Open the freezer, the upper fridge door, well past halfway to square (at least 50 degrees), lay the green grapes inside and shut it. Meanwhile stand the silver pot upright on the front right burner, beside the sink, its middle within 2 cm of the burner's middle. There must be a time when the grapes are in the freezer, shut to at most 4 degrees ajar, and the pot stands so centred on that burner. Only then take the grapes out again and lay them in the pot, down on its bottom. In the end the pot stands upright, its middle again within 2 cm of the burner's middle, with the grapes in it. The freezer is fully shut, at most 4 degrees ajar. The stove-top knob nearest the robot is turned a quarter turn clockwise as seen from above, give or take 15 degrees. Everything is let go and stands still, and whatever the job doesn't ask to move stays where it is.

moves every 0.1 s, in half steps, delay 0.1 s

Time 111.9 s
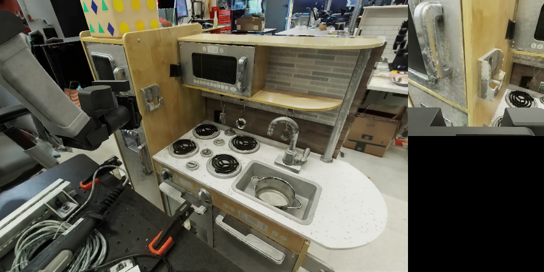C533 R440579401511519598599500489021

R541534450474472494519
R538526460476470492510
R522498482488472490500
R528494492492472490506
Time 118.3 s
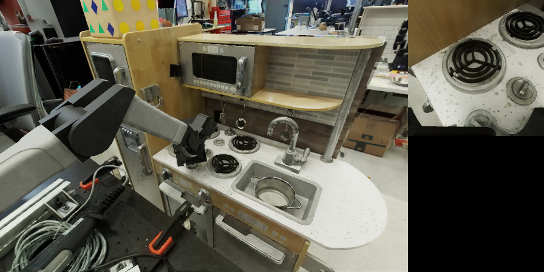C533 R477625396479566573597502525052

R514506512504500496500
R514502510
R514498510504500496500
R514496510504500496500
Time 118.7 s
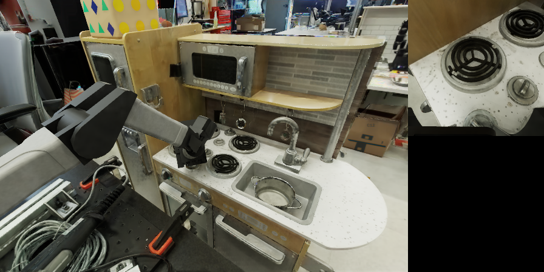C533 R477626396480566573597502525052

R514496510504500496500
R512498510
R510498506
R508500504
R506500502
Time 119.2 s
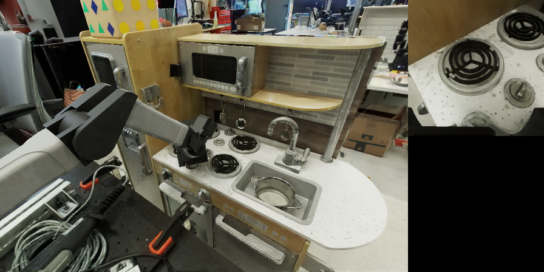C533 R478626397480565574597501525052

hold
hold
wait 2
R500500500500500500491
R500500500500500500491
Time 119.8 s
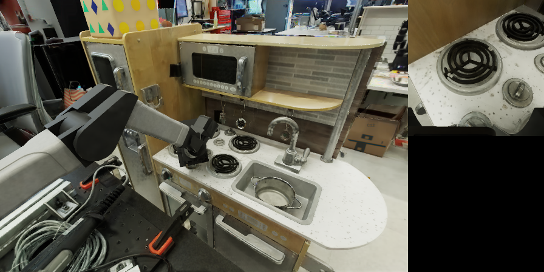C533 R479626397481565574597500525043

R500500500500500500481
R500500500500500500481
R498500500500500500481
R500500500500500500481
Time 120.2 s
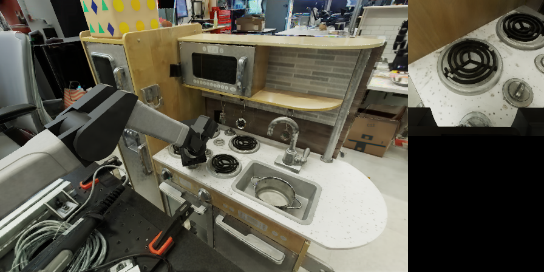C533 R479626397480565574597500526033

R500500500500502500491
R500500500500502500491
R500500500496506498491
R500502500492512498490
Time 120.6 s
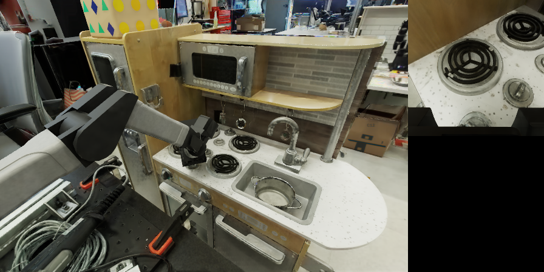C533 R479626397480565574597500526033

R502502500486524498490
R502502498478538498490
R506502496472548496490
R506502496470556494490
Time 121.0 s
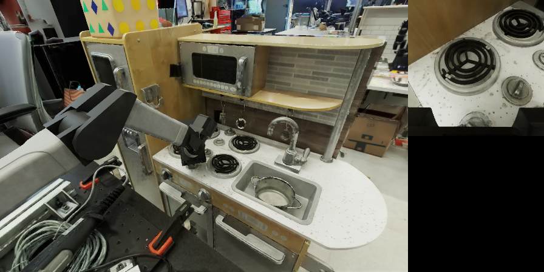C533 R479626397486569571599503516032

R506502496472560496490
R506500494476562498490
R506500494480562498490
R506502494484562500490
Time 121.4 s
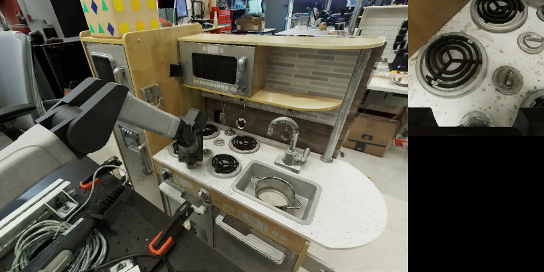C533 R479626397506578563599503487032

R506502492488562500490
R504500492490562500490
R504500492494562498490
R504502492496562498490
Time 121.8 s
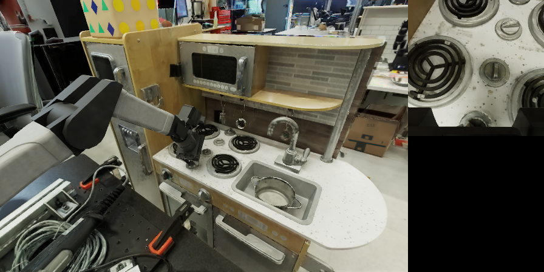C533 R480626397520580556593503464032

R502502490496562498490
R502502490498560496490
R502500492500560496490
R502502492502560494490
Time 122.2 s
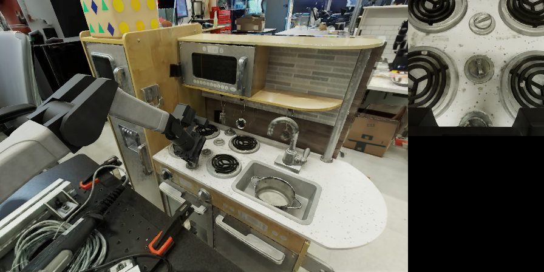C533 R480626397536581547577503436032

R502500492504558490490
R500500492504558488490
R500502492506558486490
R500500492506556482490
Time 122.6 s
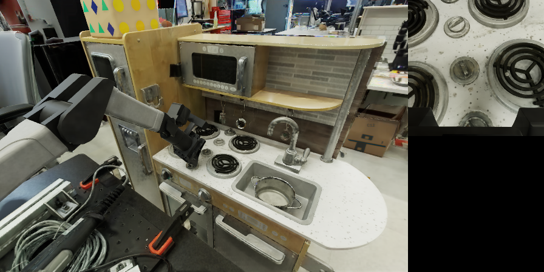C533 R481626397548579539560503420032

R500500492506554478490
R502500492508552474490
R500500492506546474490
R500502492506540476490
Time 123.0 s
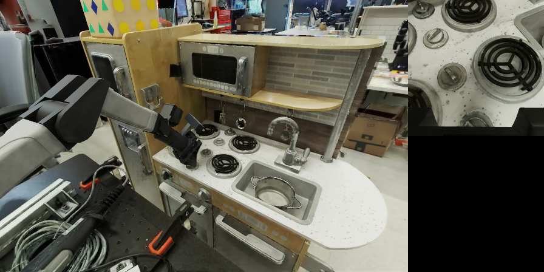C533 R481626397565571526536501407032

R500502494504530480490
R500502494502522484490
R500502496500514490490
R500502496500508494490
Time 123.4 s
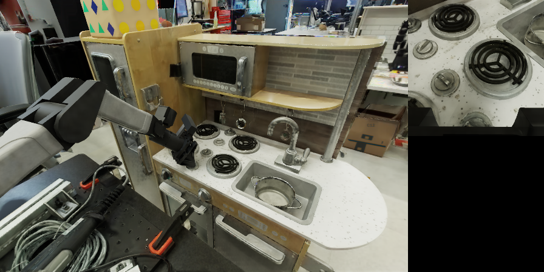C533 R481626397572566521527501404032

R500500498498506496490
hold
hold
hold
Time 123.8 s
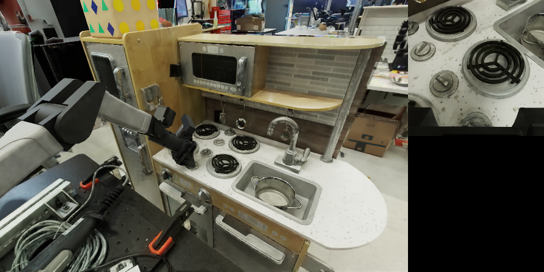C533 R481626397573565520525501403032

R498500498498500498525
R500500498498498498525
R500500498498498500518
R498500500
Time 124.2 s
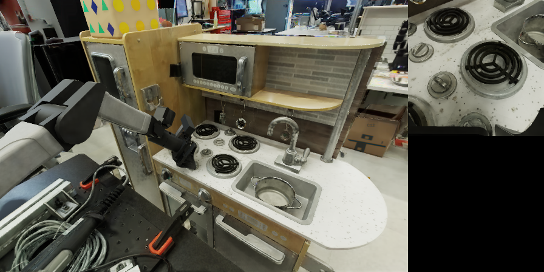C533 R482626396574564519524500403058

hold
hold
hold
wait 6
R500494504502500500500
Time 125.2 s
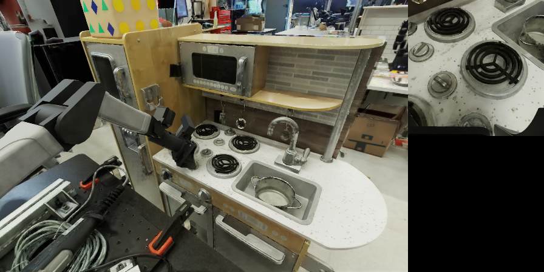C533 R481626396574565519525500403056

R502486506
R504468510504500498500
R506448516508500498500
R510418516506498498500
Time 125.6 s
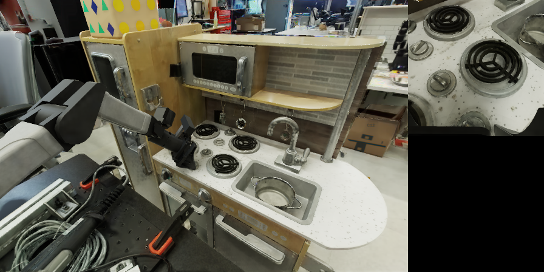C533 R481627396574565518525499403056

R512388514
R534382506506490494500
R556390501510482490500
R576426479508474490500
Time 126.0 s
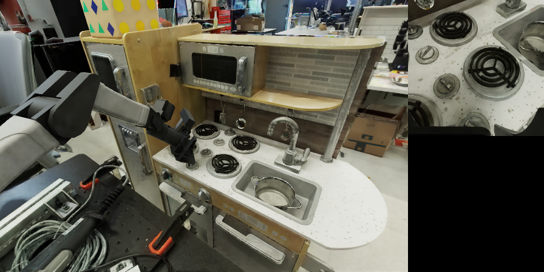C533 R483616398573564524530501405056

R587466453500470492500
R581490443494468492500
R573496447492464492500
R568484459496460492500
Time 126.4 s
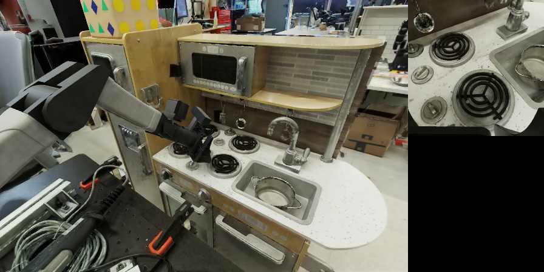C533 R497617389572561533541501409056

R568474471500460490500
R572472469502460490495
R572476467502460488495
R570484463502460490500
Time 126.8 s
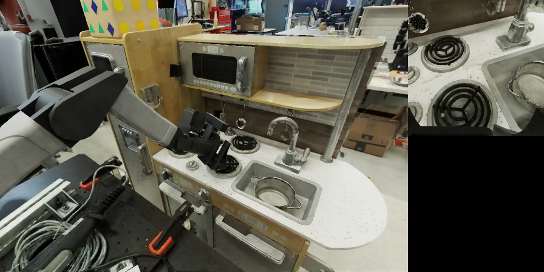C533 R510617384568557547556500417048

R566494461500460490500
R560506463498460492500
R552512469500462492500
R538514482500470494500
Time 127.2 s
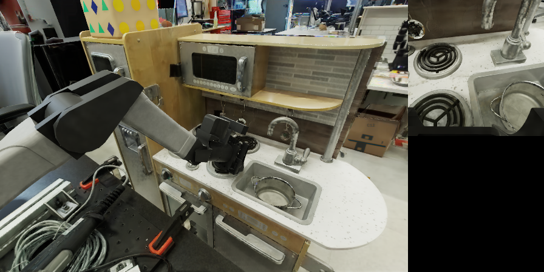C533 R523617376560554559571498429049

R530510490502474494500
R528502496502478494500
R528498494502480494500
R528500488502486494500
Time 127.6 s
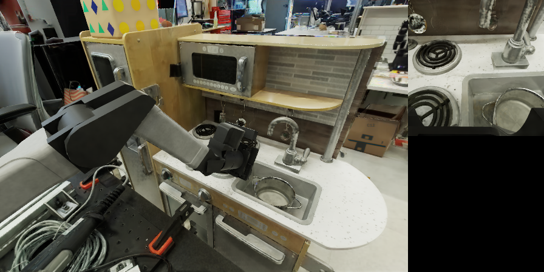C533 R526617375555552565577498436049

R526504484500488496500
R520508486500490498500
R518506488500492498500
R520504490502492498500
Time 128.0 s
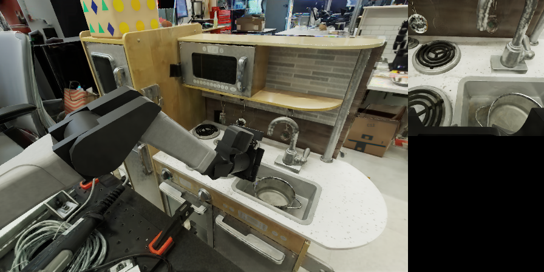C533 R529618373552551568580497441049

R522504488500492496500
R518504488
R512506490
R508504492
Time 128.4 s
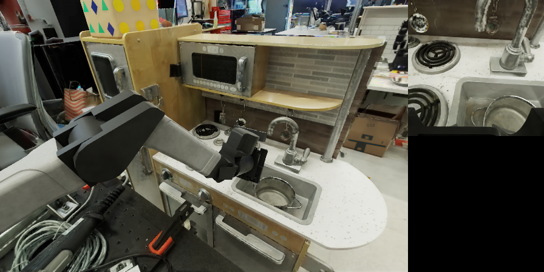C533 R531618373551550570582496443049

R506504494
R506504494
R506504494
R506504494
R506502494
